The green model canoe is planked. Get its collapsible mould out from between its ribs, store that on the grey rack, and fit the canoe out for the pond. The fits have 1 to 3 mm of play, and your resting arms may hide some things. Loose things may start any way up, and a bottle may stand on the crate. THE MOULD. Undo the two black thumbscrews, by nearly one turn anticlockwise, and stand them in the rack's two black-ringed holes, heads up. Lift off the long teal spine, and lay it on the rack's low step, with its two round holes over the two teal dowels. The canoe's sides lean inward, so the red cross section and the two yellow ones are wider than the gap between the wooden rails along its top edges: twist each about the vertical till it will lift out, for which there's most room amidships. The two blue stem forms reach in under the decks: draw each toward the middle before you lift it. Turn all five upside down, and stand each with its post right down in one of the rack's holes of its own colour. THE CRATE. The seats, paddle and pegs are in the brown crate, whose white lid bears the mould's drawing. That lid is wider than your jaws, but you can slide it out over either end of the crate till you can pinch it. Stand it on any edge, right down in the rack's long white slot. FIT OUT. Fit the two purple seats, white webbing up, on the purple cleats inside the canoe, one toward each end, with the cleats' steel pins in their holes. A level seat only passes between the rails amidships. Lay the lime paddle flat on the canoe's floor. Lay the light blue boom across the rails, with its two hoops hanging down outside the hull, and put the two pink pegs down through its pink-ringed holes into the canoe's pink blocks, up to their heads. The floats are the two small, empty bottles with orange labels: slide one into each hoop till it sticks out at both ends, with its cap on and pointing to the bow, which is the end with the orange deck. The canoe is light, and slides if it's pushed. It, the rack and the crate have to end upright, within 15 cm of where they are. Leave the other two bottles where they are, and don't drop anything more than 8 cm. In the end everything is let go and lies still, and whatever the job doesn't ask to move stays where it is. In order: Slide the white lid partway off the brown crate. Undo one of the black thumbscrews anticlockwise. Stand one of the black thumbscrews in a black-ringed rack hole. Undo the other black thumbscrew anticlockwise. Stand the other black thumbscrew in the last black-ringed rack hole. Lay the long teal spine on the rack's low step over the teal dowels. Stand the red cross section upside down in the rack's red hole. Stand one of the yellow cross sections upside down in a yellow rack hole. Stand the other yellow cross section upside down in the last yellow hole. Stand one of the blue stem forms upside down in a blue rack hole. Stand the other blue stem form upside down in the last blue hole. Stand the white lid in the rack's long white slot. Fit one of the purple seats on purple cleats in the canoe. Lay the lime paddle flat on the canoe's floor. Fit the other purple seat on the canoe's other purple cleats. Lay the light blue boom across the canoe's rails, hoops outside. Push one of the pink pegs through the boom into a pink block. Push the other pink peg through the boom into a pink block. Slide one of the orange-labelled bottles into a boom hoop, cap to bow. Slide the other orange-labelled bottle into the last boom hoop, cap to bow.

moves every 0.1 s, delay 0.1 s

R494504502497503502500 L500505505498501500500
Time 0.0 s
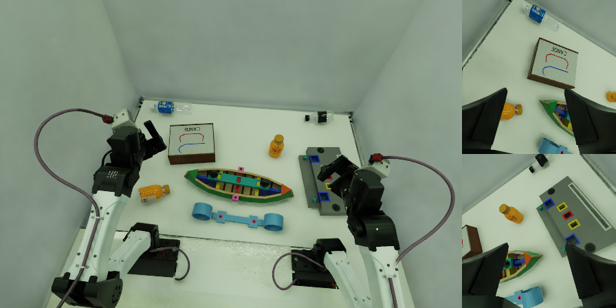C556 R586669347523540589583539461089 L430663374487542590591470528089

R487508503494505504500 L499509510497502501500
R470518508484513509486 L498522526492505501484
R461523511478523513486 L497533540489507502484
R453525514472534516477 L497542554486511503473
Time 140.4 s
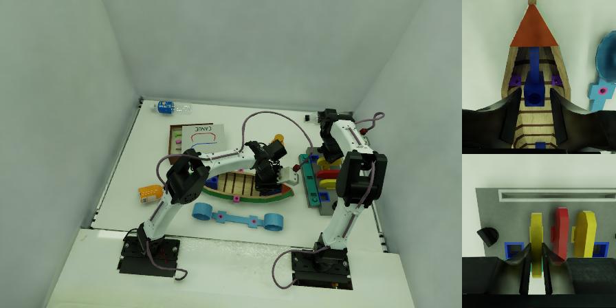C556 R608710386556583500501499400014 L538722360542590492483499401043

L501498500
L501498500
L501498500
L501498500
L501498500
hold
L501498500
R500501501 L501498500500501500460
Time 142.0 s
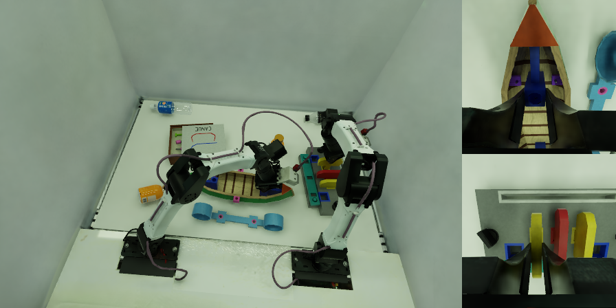C556 R608710386555583500501500400014 L538722360542590492483499401028

hold
L496499501
L492498502
L481498502501500500490
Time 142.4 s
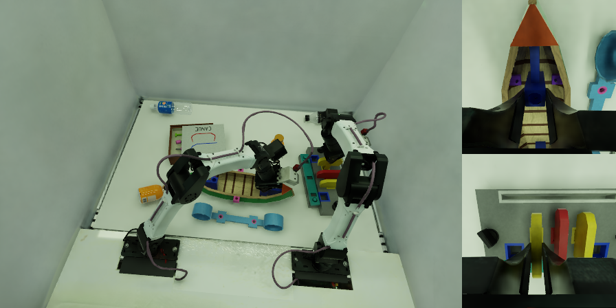C556 R608710386555583500501500400014 L538722360542590492483499402028

L470497503501499501490
L462496502
L457495503501498503490
L465481503502498502490
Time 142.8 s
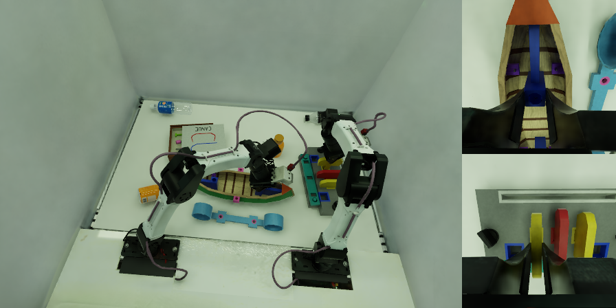C556 R608710386555583500501500400014 L531722360541591491483498401028

L473468502
L482452499
L486441499
L490438501
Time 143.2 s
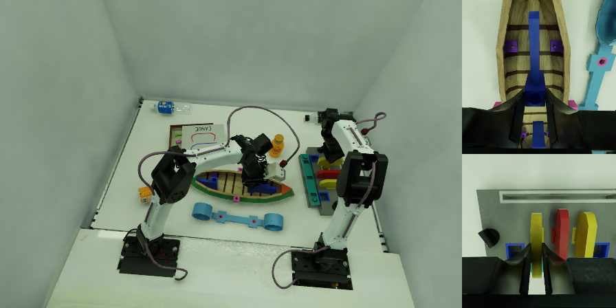C556 R608710386555583501501500400014 L524714361539591491484497401028

L490441500
L486457497
L486469496
L487481496
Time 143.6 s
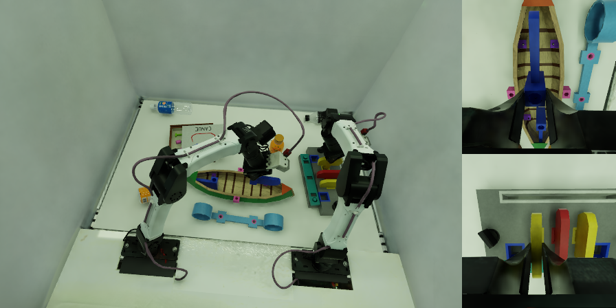C556 R608710386555583500501500400014 L525701362541591492484499401028

L489486498
L492488500
L494489501
L495488501
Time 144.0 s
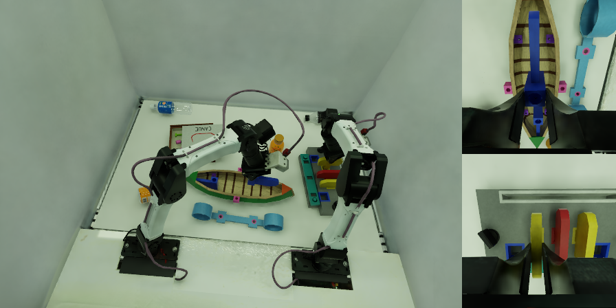C556 R608710386555583500501500400014 L523700361539592491484497401028

L496488502503499499490
L496488502503499499490
L497490502
L498494502
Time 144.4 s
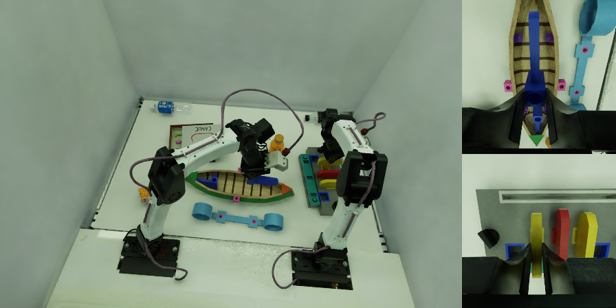C556 R608710386555583500501500400014 L522698361539592492484498401028

L499498502
L500502501
L500503501
L501502501
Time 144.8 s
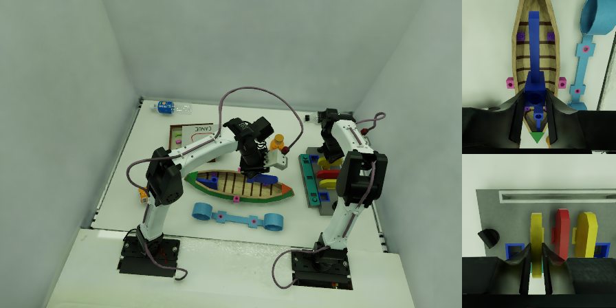C556 R608710386555583500501500400014 L522697361540591494484500401028

L501503500
L501502500
L501503500
L501503500
L500503500
L500503500
R500501500 L500503500
R501502500 L501503500
R501503500 L501503500
R500503500 L500502500
R500505499 L501502500
R500506498 L501502500
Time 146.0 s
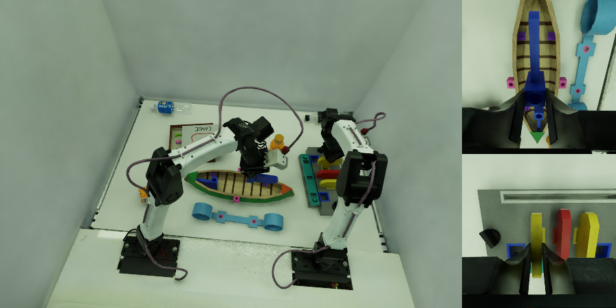C556 R608710387556583501501501400014 L522697361540591494484500401028

R500508498 L500502500
R500510497 L500502500
R500510496
R500510495
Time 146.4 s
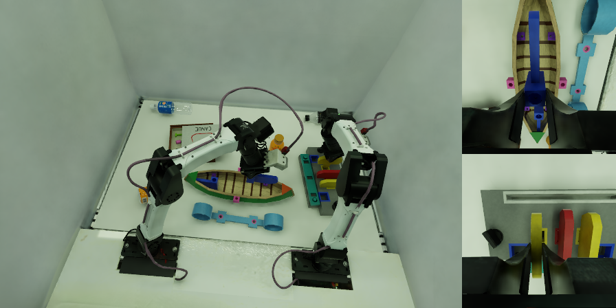C556 R608710388556583502501502400014 L522697361540592494484500401028

R500510493497500500490
R500510492496500500490
R500510492496500500490
R500510492496500500490
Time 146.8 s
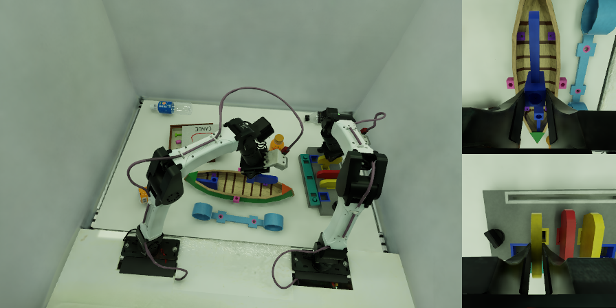C556 R608711388556583503501503400014 L522697362540592494484500401028

R500509493496500500490
R500507494
R500507494
R500507494
R500507494
R500506494
R500506495
R500506495
R500506495
R500506495
R500506495
R500506495
R500506495
R500504496498500500490
R500501498499500500490
R499499498
R499497498
R499495497
R500493496
R500492494498500500490
R500491493
R499491494
R499491494
R499491494
R500491493
R500491493
R500491494
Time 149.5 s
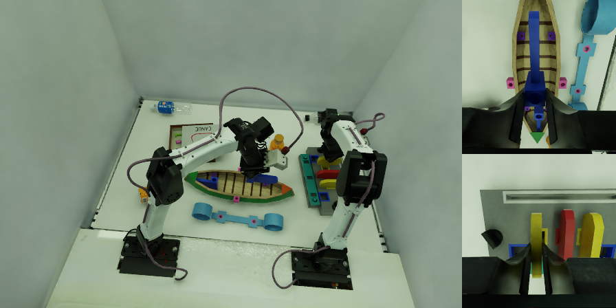C556 R608711388556583502501502400014 L522697362540592494485500401028

R499491495
R500491500
R500492505
R501492509504500499490
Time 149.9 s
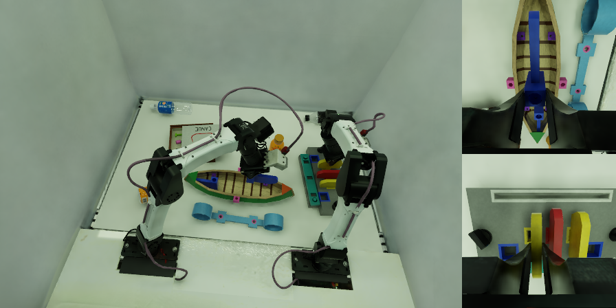C556 R608711383555583496501495400014 L522697362540592494485500401028

R501493510505500499490
R501495507504500500490
R501498504
R501499504
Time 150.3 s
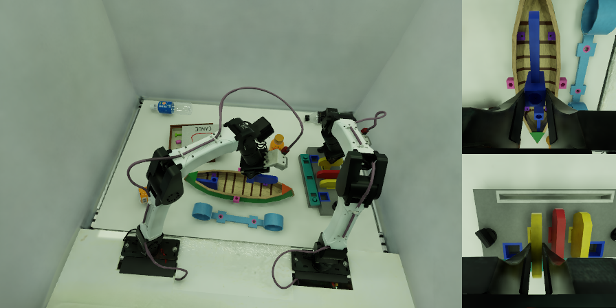C556 R608709385555583498501497400014 L522697362540592494485500401028

R500499504
R500499503
R500499502
hold
hold
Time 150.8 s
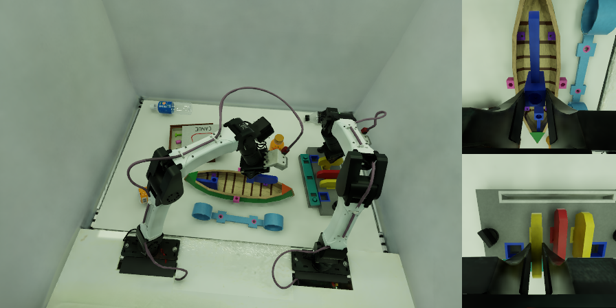C556 R608709386556583499501499400014 L522697362540592494485500401028

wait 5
R500502500
R500504501
R499505501
R499505501
R499506501
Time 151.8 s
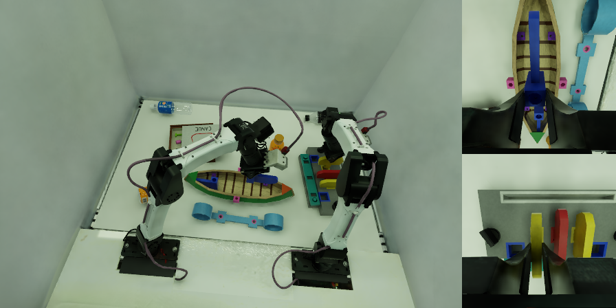C556 R608709386556583500501499400014 L522697362540592494485500401028

R499507500
R500507500
R499507499
R499507499
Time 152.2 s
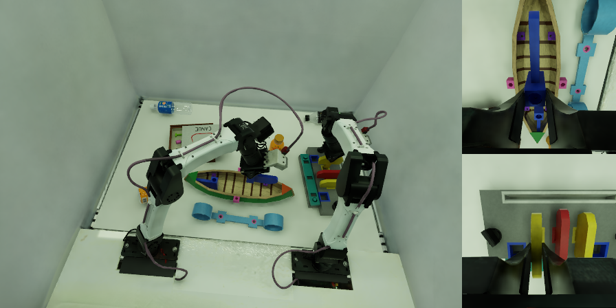C556 R608709387556583501501500400014 L522697362540592494485500401028

R499507498
R499507498
R499507498
R499507498
R499506498
R500505499
R500505499
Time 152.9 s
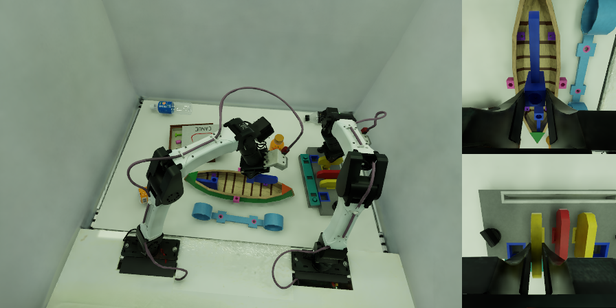C556 R608709386556583501501500400014 L522697362540592494484500401028

R500504499
R500504500
R500503500
R500503500
R500502500
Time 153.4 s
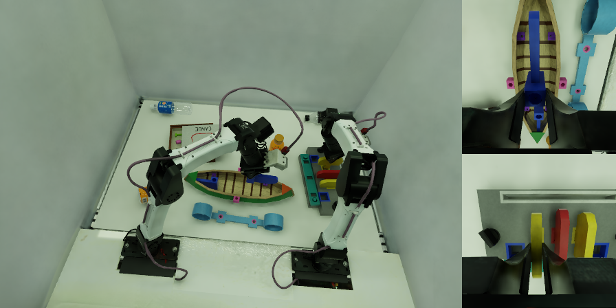C556 R608710386556583500501499400014 L522697362540592494484500401028

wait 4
R500501500
R500502500
R500503500
R500503500
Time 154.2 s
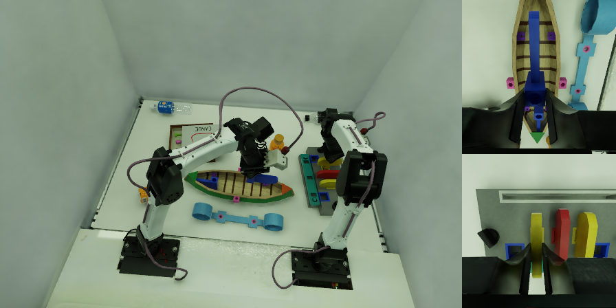C556 R608710386555583500501499400014 L522697362540592494484500401028

R500504500
R500503500
R500504500
R500505500
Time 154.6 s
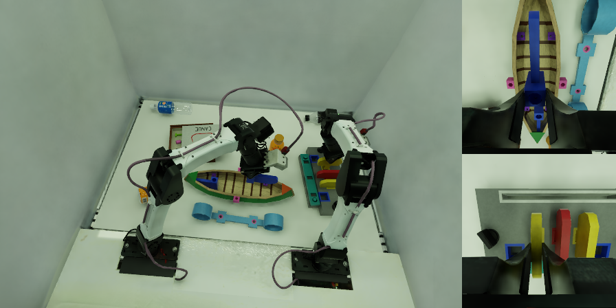C556 R608711386555583500501499400014 L522697362540592494484500401028

R500506500
R500507500
R500506500
R500504500
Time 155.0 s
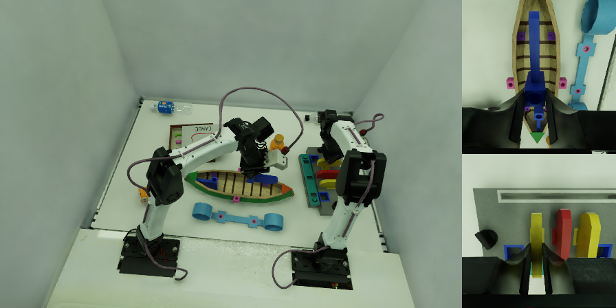C556 R608713386555583500501499400014 L522697362540592494484500401028

hold
hold
hold
hold
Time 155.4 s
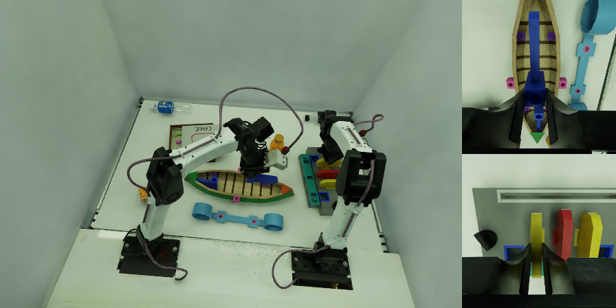C556 R608713386555583500501499400014 L522697362540592494484500401028

R500503500 L502498504497495498490
R500506500 L504496509495489496490
R500509500 L508490522489475490490
R500511500 L514485534484462485490
R500511501 L521478545477451479490
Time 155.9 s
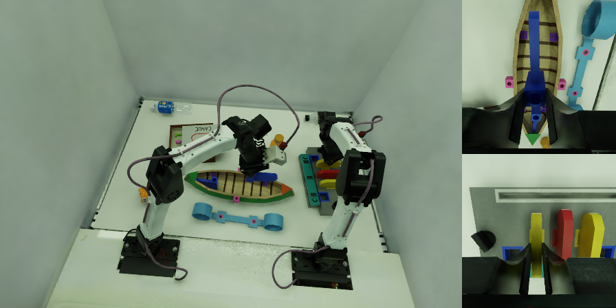C556 R608715386555583500501499400014 L522697366544589493501492400028

R500510501 L526473551472445474490
R500506502 L531472552467443471490
R500503501 L533471552463444468490
L536471553459447466490
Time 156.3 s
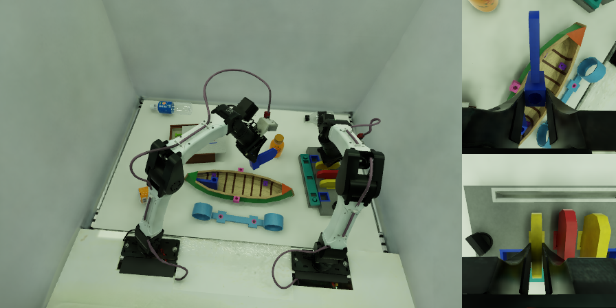C556 R608718386555583500501499400014 L525694380561579500544467416028

L537469555457450464490
R500500500500500499514 L537471558454454462490
R500500500500500499514 L536473559452457461490
R500500500500500500514 L535476559450462460490
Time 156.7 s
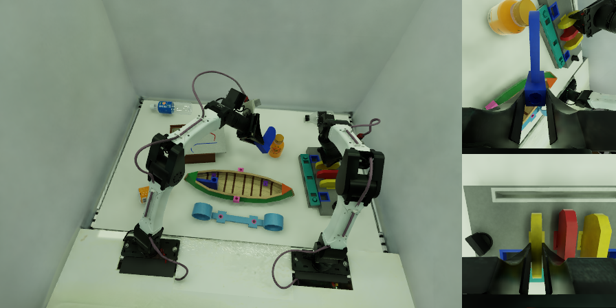C556 R608718386555583500501499400026 L533690399581557510558422475028

L533478558449466460490
L529479551455474464490
L524478545460480467490
R500494500 L518476533471486474490
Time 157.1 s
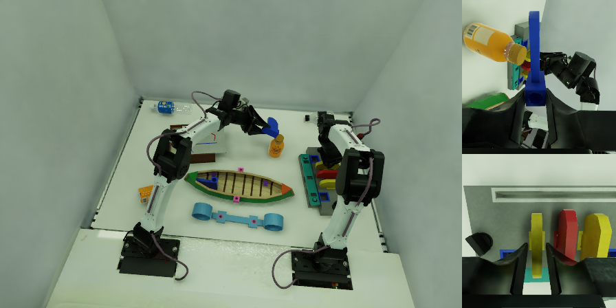C556 R608718386555583500501499400028 L541692415591539516532411532028

R500488500 L514470526481491479490
R500474500 L510465517492494485490
R499461501 L508464512500497488490
R491452509507496507500 L505469508503498492490
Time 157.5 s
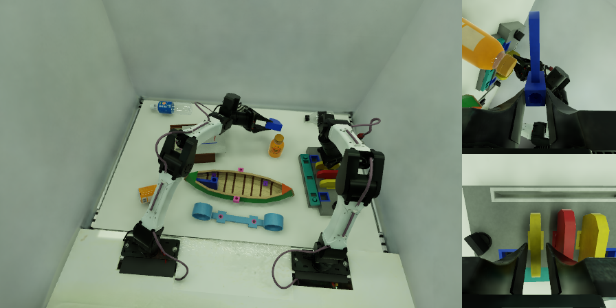C556 R608716386555583499501498400028 L543692419593531517519416551028

R482451513511493515500 L504475506504499494490
R470455517517488525508 L503478505504499495490
R461453523523484532508 L503479505505500496490
R457452530528482536511 L502481505505500496490
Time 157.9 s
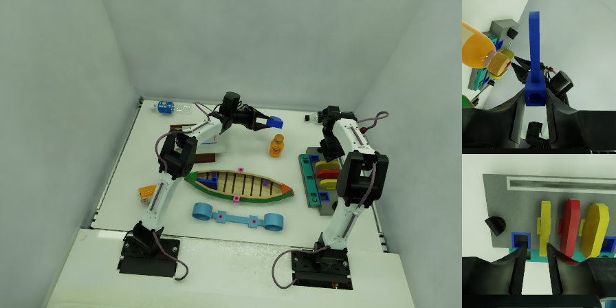C556 R602707390540591510507508401035 L544688421594528518515416552028

R453454535531480538505 L502487503504500497490
R449460536531478539508 L501497502
R447465535530477540505 L500504500
R446465536531477540509 L499506500
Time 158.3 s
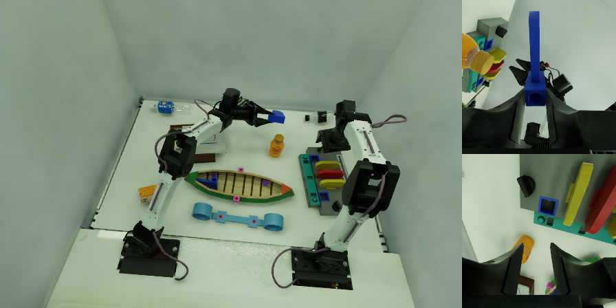C556 R592700397509594533513532406043 L545683421595524519512413548028

R447460538534478540506 L500506500
R447458538535478540506 L500506500
R448455538537478541500 L500506500
R450456537536479540500 L499505500
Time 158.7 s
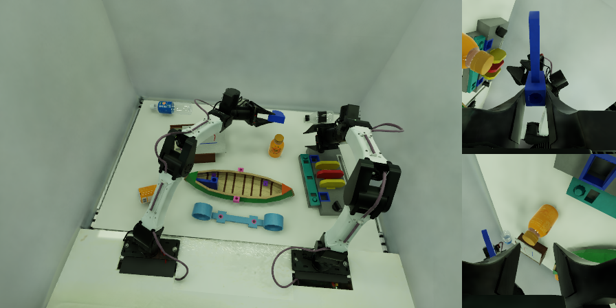C556 R577696406465577554510560421051 L545683421595524519512413548028

R453460535534479540500 L499504500
R460466530530482535500 L499504499
R464467524527483531500 L499503500
R473466516523486524500 L499504499
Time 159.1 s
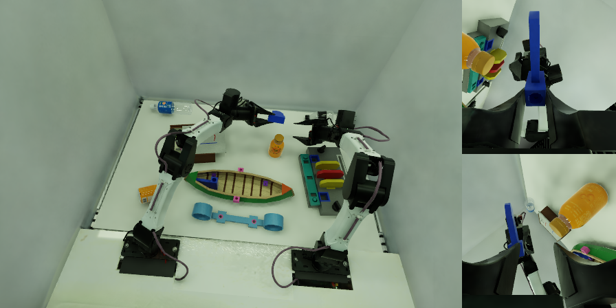C556 R568695415441551563497576435052 L545684422595524519512413548028

R477464510520488518500 L499503500
R483468504516490512500 L499503500
R487474500512492508500 L500502500
R490480498509493505500
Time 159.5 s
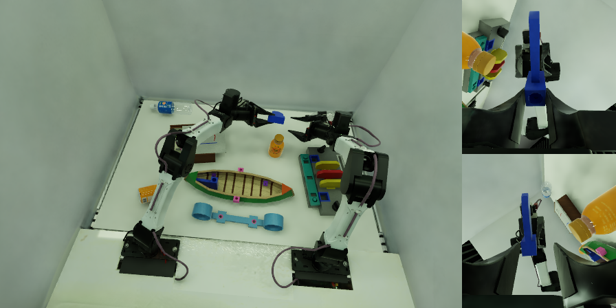C556 R564689420430531565488584447052 L545684421595524519512413548028

R491486497506494503500
R492489496505494503500
R492490496504495503500
R493491497504495502500
